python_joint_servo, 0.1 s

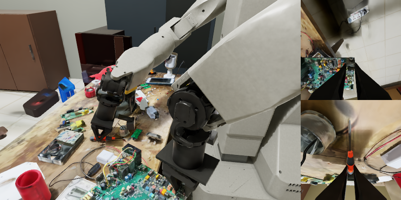R joints -51 8 82 56 68 26 65, 564 291 18, 31 8 -95, -15 99 4, 15. L joints -1 104 -47 -118 -13 -1 41, 286 507 88, 0 1 -100, -87 50 1, 22. Camera 323 773 451, 11 -86 -49, -99 -13 0
right.servo_j([-0.887, 0.142, 1.435, 0.980, 1.180, 0.450, 1.130])
right.gripper.move(0.015)
left.servo_j([-0.023, 1.817, -0.816, -2.059, -0.234, -0.021, 0.720])
left.gripper.move(0.022)

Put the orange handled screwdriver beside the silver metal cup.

right.servo_j([-0.887, 0.142, 1.435, 0.976, 1.177, 0.451, 1.129])
right.gripper.move(0.031)
left.gripper.move(0.000)
